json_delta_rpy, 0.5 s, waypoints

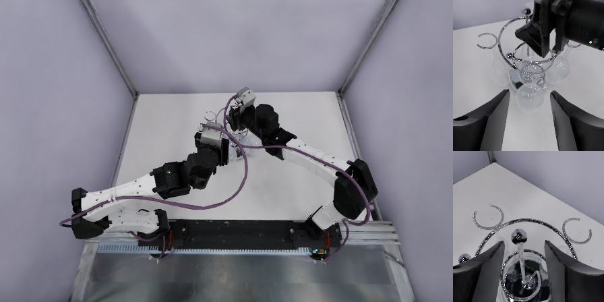R 385 19 277, 76 63 -15, 65 -76 3, 49. L 226 64 319, 94 -27 -22, -28 -96 3, 50. Camera -168 16 962, 49 3 -87, 1 -100 -3

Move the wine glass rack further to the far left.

{"right": {"position": {"x": -32.8, "y": -16.9, "z": 43.7}, "rotation": {"roll": 2.6, "pitch": -0.6, "yaw": 3.9}, "grip": 0.58}, "left": {"position": {"x": 19.2, "y": -5.8, "z": -5.2}, "rotation": {"roll": 0.2, "pitch": 0.0, "yaw": -0.1}, "grip": 0.42}}
